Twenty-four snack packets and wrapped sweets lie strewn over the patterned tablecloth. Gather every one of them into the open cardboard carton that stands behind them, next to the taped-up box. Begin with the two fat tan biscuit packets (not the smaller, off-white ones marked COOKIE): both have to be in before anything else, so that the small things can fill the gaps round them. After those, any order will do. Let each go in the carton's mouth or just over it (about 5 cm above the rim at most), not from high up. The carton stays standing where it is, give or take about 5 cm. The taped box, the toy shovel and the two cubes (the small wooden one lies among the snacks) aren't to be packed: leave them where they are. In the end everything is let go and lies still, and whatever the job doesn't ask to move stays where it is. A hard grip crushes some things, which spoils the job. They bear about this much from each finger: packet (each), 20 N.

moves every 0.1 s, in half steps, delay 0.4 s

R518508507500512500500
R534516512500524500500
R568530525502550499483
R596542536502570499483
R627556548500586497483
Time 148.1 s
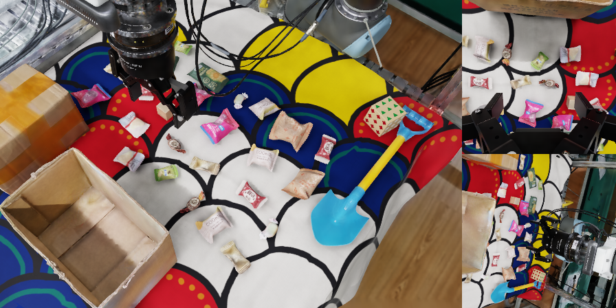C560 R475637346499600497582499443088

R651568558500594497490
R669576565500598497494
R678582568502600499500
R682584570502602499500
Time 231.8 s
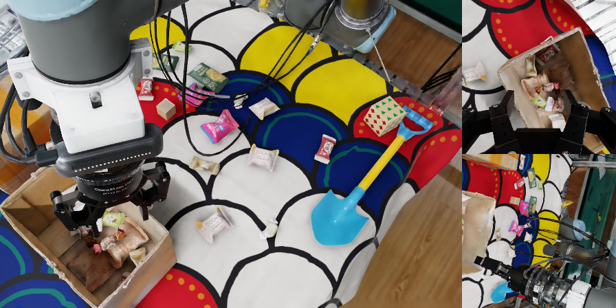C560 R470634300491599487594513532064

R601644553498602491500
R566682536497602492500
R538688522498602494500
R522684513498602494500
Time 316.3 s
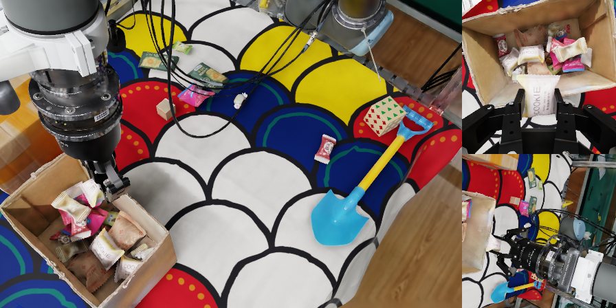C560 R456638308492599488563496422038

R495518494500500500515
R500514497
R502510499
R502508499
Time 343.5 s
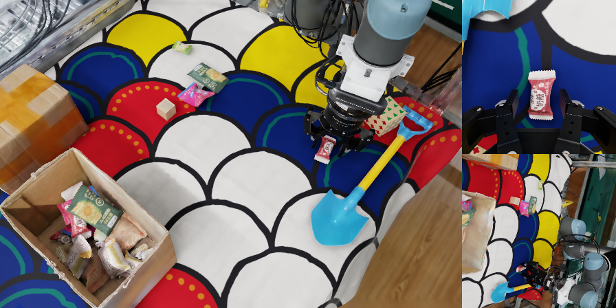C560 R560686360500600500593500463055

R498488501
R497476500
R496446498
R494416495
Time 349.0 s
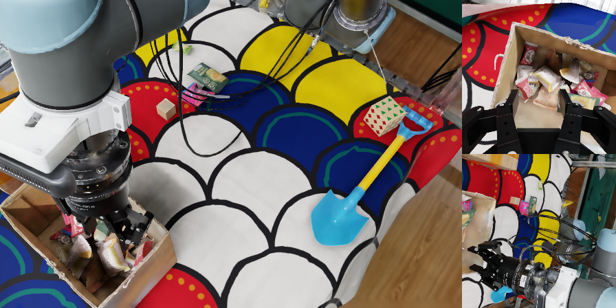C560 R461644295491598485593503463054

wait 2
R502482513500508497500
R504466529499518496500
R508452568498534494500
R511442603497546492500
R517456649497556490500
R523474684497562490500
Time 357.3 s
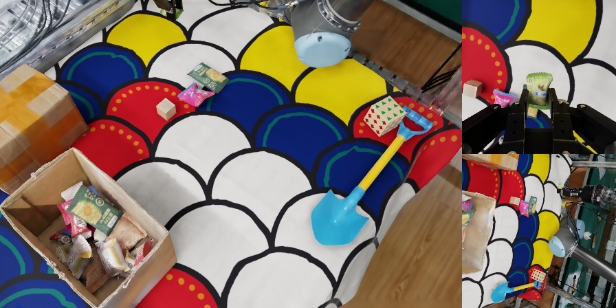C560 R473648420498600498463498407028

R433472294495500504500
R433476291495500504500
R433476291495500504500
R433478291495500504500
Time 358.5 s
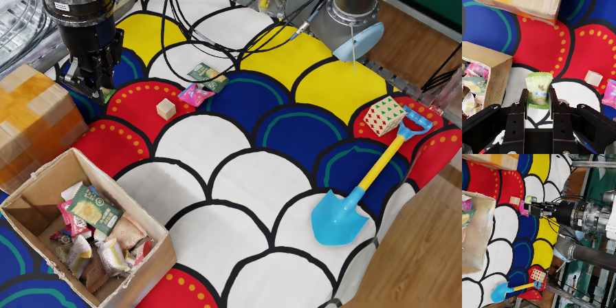C560 R449635348494599492464490407028

R464556383
R472554414497500502500
R483546446497500502540
R489538468498500501540
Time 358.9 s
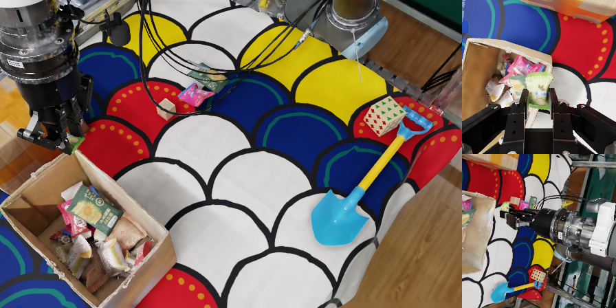C560 R441636325492599490464488407028

R494526482498500501540
R498520491500500500540
R502514496500500500540
R502510499500500500526
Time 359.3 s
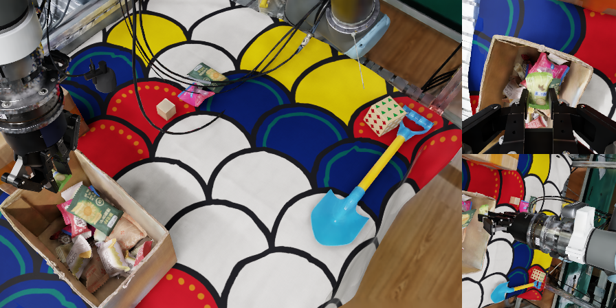C560 R438642315491599489464486408028

R502508499500500500512
R502506499500500500512
R502504499
hold
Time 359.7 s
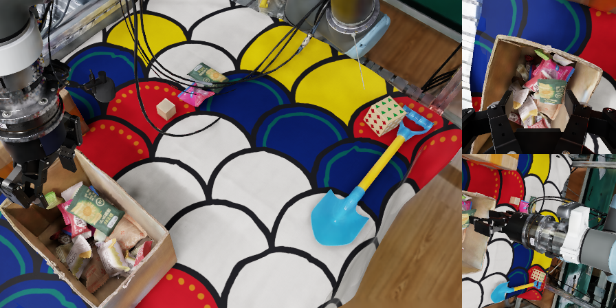C560 R438644314490599489464486408067

hold
hold
hold
hold
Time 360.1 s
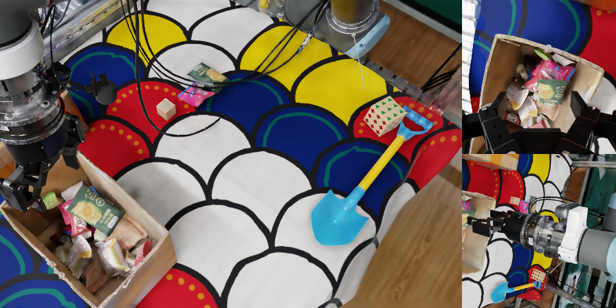C560 R438645314490599489464486408079

R505478506502502499460
R511458515500504497460
R528428539502506496460
R545406558502508496490
R575416599502510496460
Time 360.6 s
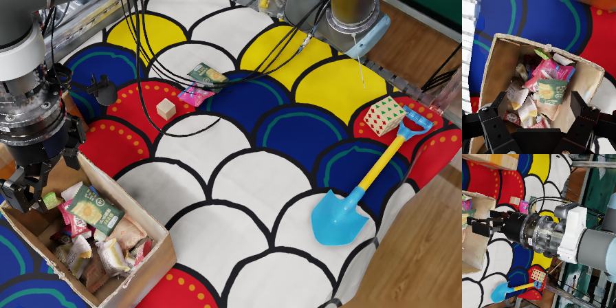C560 R438645314491599489464486408079

R601432631504510495460
R623458658504512495460
R638478674505512494460
R644490682504512495469
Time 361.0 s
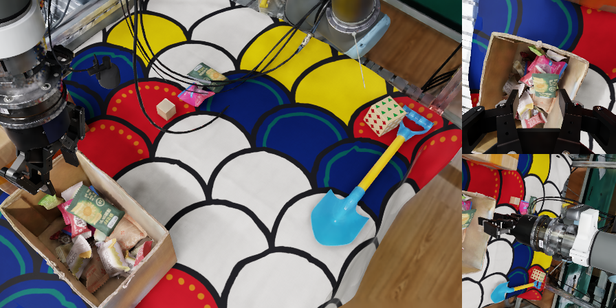C560 R442636319492599490462487409040

R647498687504512495482
R647502687504512495500
R647504687505512496500
R650504688506510495500
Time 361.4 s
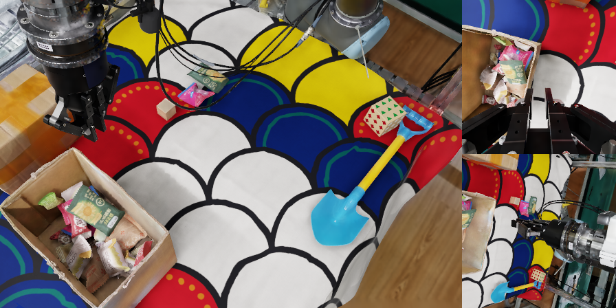C560 R457630338493599492457490410004

R650504688506510495500
R648510689505510494500
R648514689505512494500
R637554673504512495500
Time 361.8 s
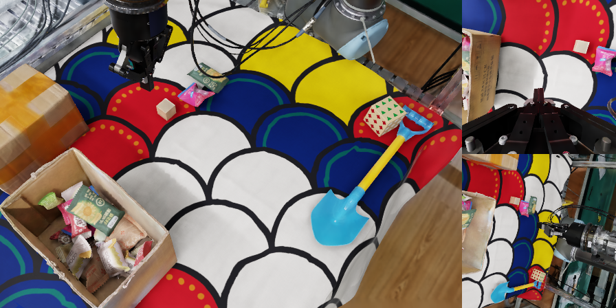C560 R474630360495600493452492412000

R628592657504512495500
R596642618504512495500
R570682585504510495500
R543690552505510496500
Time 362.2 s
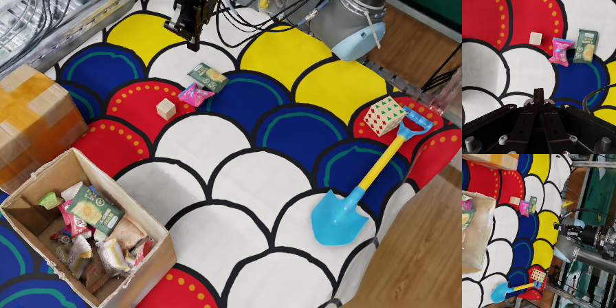C560 R492631383496600496448495415000

R528688534506510495500
R518658521505510496500
R512630516505508496500
R507588510503506498500
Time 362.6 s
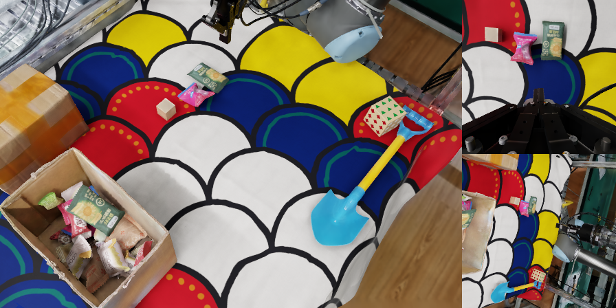C560 R503648397498600498444497417000

R505554506
R502530503
R501516502
R500508500
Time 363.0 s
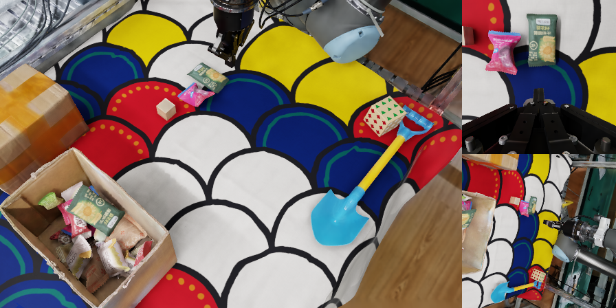C560 R505666399499600500441499419000

R500504500
hold
hold
hold
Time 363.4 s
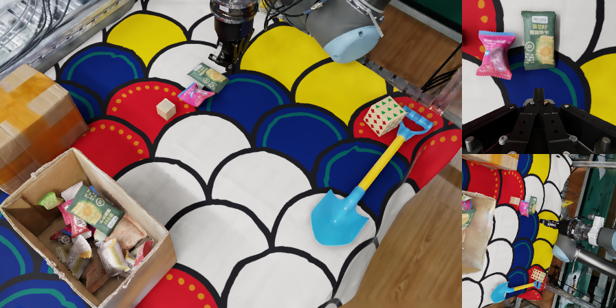C560 R506670400500600500440500420000

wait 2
R500518500
R500536500
R500562500
R500582500
R500584500
R501580502
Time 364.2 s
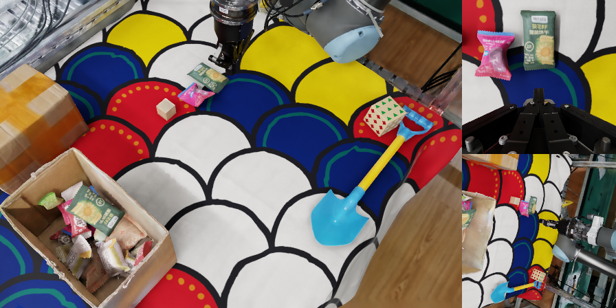C560 R506671400500600500440500420000

R501560502
R501544502
R494528505
R489516508
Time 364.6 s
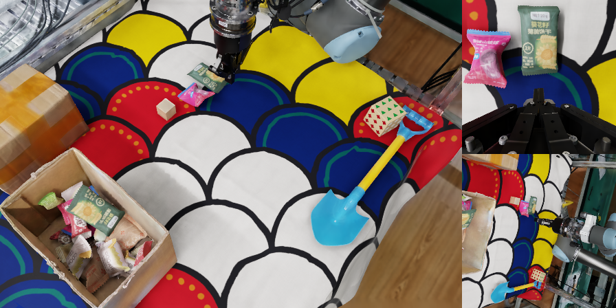C560 R506681400500600500440500420000

R479508515
R473504520
R468502524
R465502526
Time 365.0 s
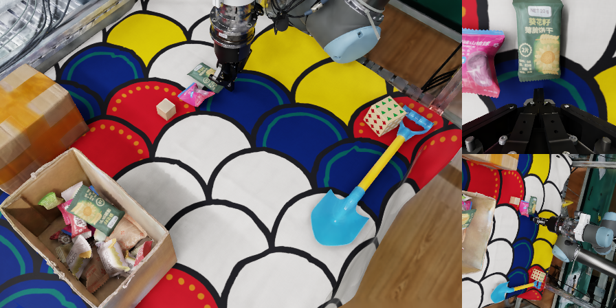C560 R505685400500600500440500420000

R465500526
R463500527
R467498522
R470498520
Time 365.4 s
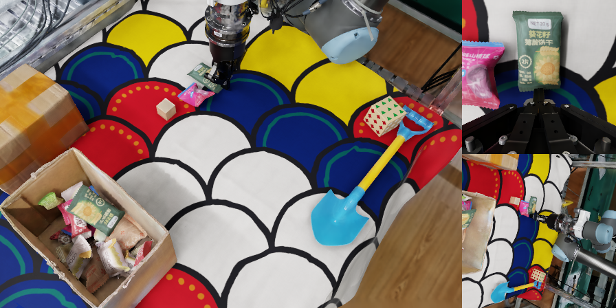C560 R502686403500600500440500420000

R478498514
R486498508
R491498504
R494498502
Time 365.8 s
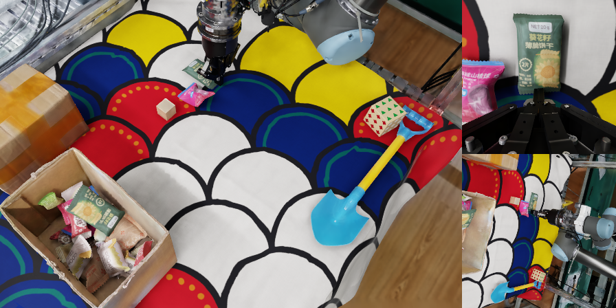C560 R498686406500600500440501420000

R496498501
R496498498
R496498498
hold
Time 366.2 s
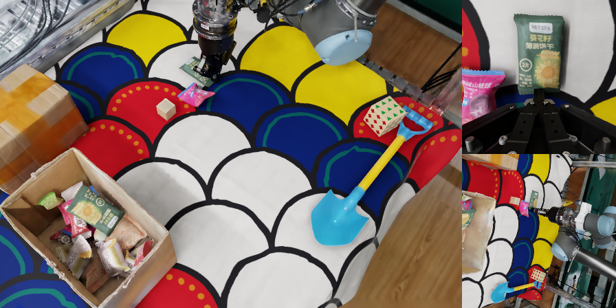C560 R497686407500600501440501420000

hold
hold
hold
hold
R503484500
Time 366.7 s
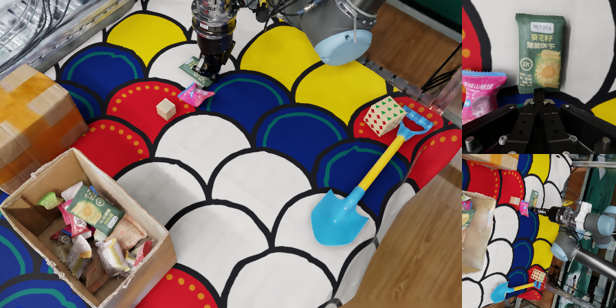C560 R496686407500600500440500420000

R503470500
R507440502500500500540
R508416501500500500540
R522408506494500502540
R536406508488500504540
R544432510484500505540
R547458510480500507540
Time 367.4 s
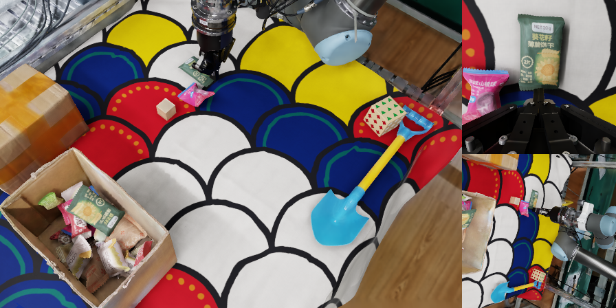C560 R496681407500600500440500420000

R538478507485500506536
R528494507491500504535
R518500504494500502527
R510502503497500500514
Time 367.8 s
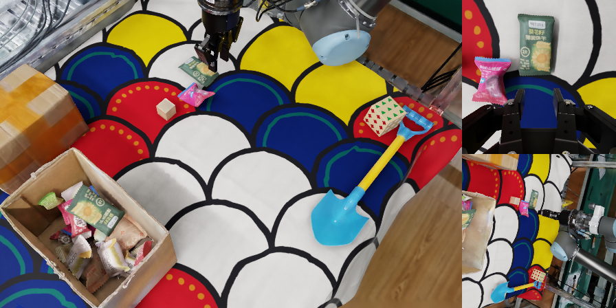C560 R500671408498600495440495420040

R507502502
R506502501
R504502502
hold
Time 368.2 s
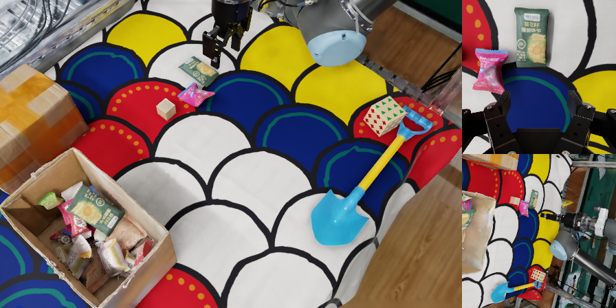C560 R503670408496599491441490420075

hold
hold
hold
hold
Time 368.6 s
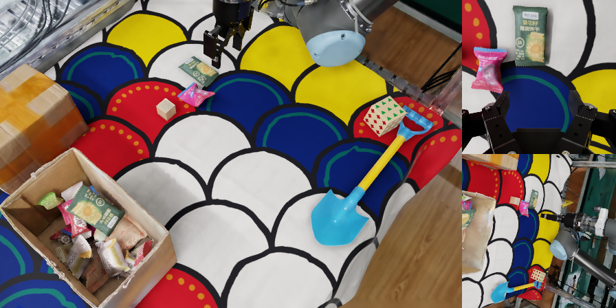C560 R503670408497599490441490420075

R485500503503502500500
R472500508
R443500517506504498500
R421498524508506497500
R416498527508506497500
R417498526506506498500
R432518522507504500500
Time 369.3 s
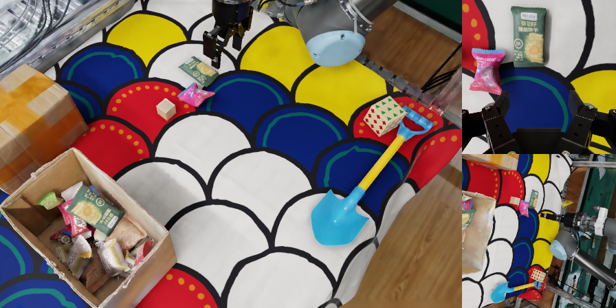C560 R502671409497600491440491420075

R444538519509502498500
R458566514510500497500
R470588510510500497500
R483592507508500497500
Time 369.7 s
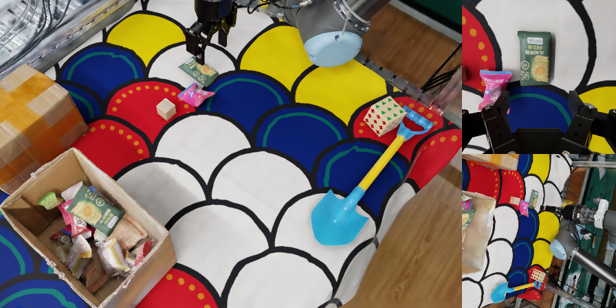C560 R493671412499600494438495422075

R491588504506500498500
R495566504
R498548501
R498530501500500500480
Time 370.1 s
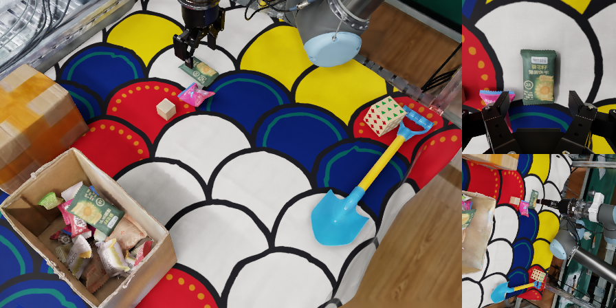C560 R487680414500600499438499422075

R498518501500500500480
R497510500500500500474
R497504500500500500474
R499502498500500500486
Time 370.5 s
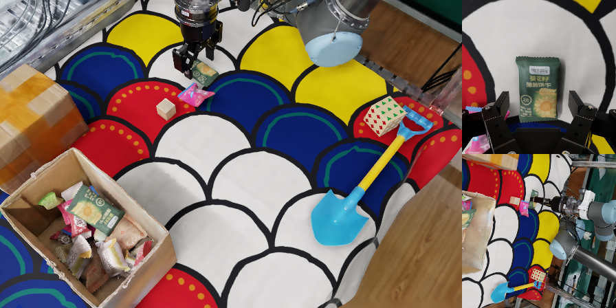C560 R487686414500600500438500422075

R499500498500500500495
R499486498
R499472498
R498440497
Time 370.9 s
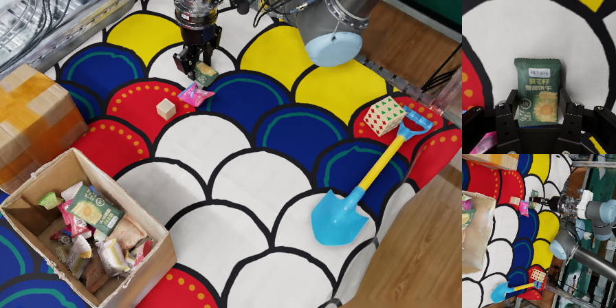C560 R487688414500600500438500422051

R496410495
R495382494
R497362492
R497366492
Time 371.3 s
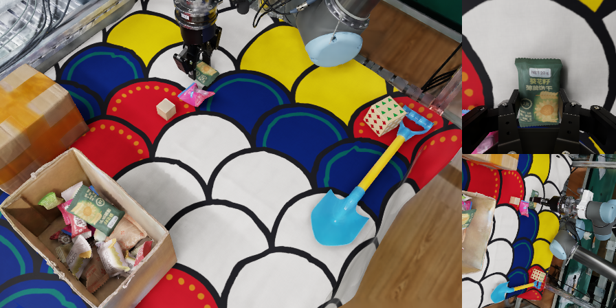C560 R487686414501600500438500422050

R497378492
R499412496
R499442496
R500466497
